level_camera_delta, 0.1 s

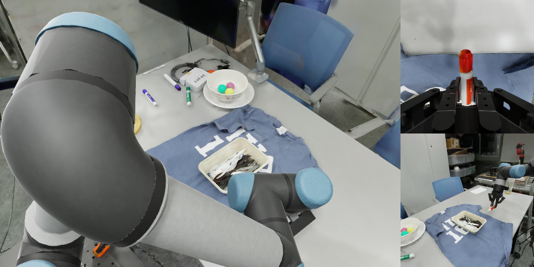R 160 761 387, -21 93 30, -82 0 -57, 17. Camera 874, 0 75 66, 100 0 0

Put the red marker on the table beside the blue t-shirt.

R563529416500500501483
